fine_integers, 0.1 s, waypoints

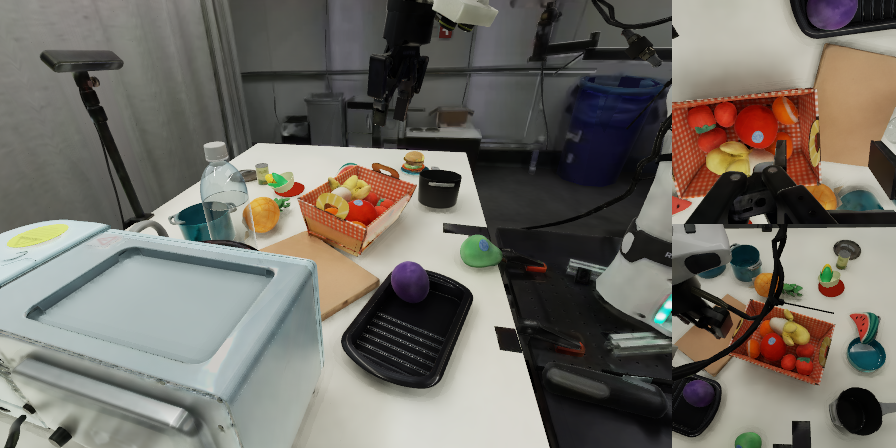R 466 -8 306, 13 0 -99, 43 90 5, 62. Camera 412 573 434, 22 -84 -50, -97 -24 -3
46581,-767,30626,6643,29353,391,6178

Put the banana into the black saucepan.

47794,-5618,27626,11394,27595,1476,6224
